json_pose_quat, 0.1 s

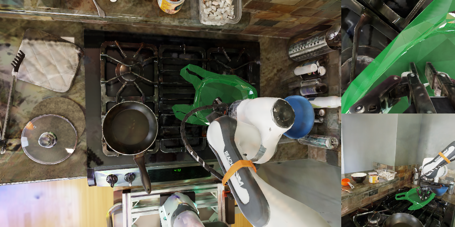R 446 -133 73, 0 0 -100, 79 61 0, 20. Camera 452 209 770, -1 -21 -98, 0 -98 21
{"arm": {"position": [0.446, -0.133, 0.073], "rotation": [0.001, 0.442, 0.897, 0.000], "gripper": 0.020}}

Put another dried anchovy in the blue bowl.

{"arm": {"position": [0.450, -0.142, 0.072], "rotation": [0.000, 0.438, 0.899, -0.002]}}
